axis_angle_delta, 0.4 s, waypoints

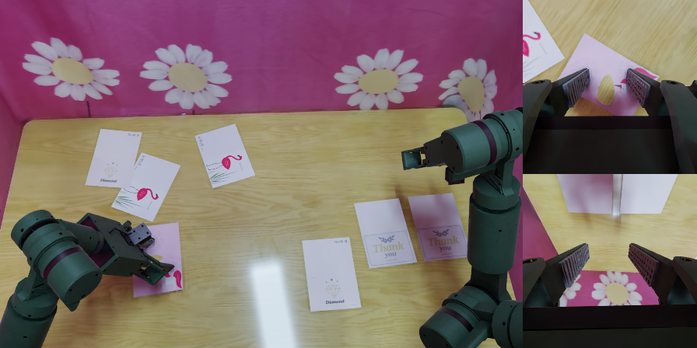R 472 -316 113, 37 1 -93, -3 100 0, 61. L 367 209 15, 18 -28 -94, -84 -55 0, 59. Camera 54 36 929, 46 -4 -89, -10 -100 0

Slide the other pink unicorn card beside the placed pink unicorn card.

right position: 0.0 0.0 0.0; rotation: 0.41 -0.07 -0.91 0.1; gripper: 6.0
left position: -0.1 2.6 -0.1; rotation: 0.23 0.13 -0.97 3.9; gripper: 6.0
